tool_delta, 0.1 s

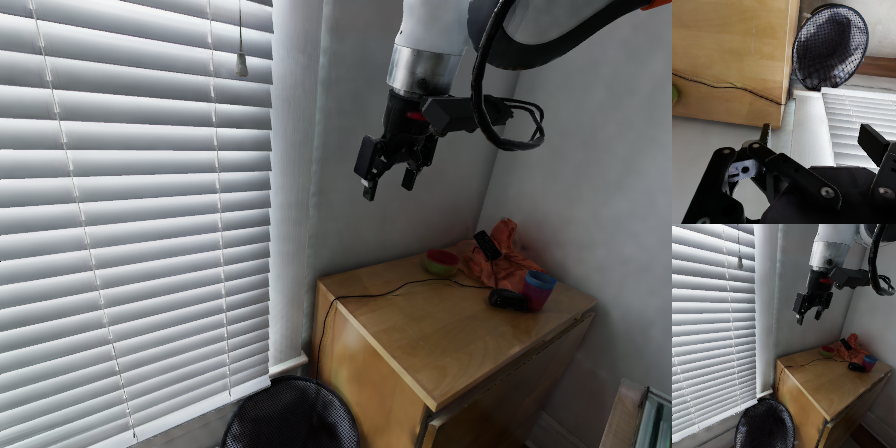R 100 114 487, -5 96 28, -81 13 -57, 89. Camera 487, 3 34 94, 100 -9 0

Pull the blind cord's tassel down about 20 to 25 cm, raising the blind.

R451537451499473504500
